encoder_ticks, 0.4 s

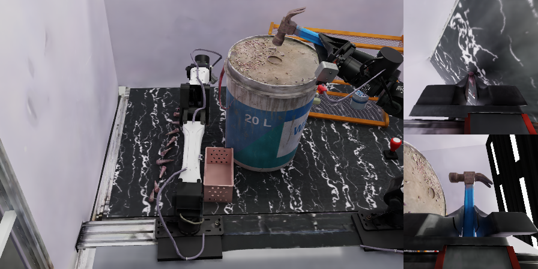R joints 56 54 59 13 5 -89, 229 -53 485, 61 74 29, -16 -24 96, 25. L joints -6 157 143 -43 -16 41, 620 310 20, 55 22 -81, -50 -68 -53, 14. Camera -738 297 997, 76 -3 -65, -4 -100 0
2683,2668,2715,2191,2104,1033,25,1975,3832,3670,1556,1860,2514,14

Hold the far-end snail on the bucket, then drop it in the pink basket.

2697,2664,2701,2212,2115,1037,0,1970,3740,3586,1577,1869,2488,0
